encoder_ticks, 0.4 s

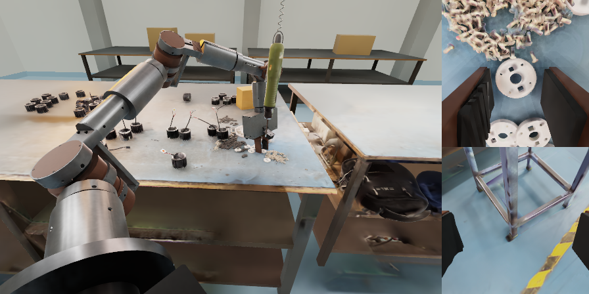R joints -101 77 113 -100 26 45 -11, 673 -469 -340, 77 0 -64, 0 -100 0, 72. L joints 159 -48 -135 -58 -134 70 77, 704 474 15, 0 -19 -98, -100 2 0, 30. Torso joints 232. Base. Head 49 32. Camera 122 55 437, 57 64 -52, 75 -66 0
900,2928,3339,916,2343,2558,1923,72,3856,1499,518,1383,529,2848,2925,30,232,0,0,2048,2602,2407

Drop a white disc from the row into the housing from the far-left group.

900,2928,3339,916,2343,2558,1923,72,3856,1499,518,1383,529,2848,2925,31,232,0,0,2045,2601,2406
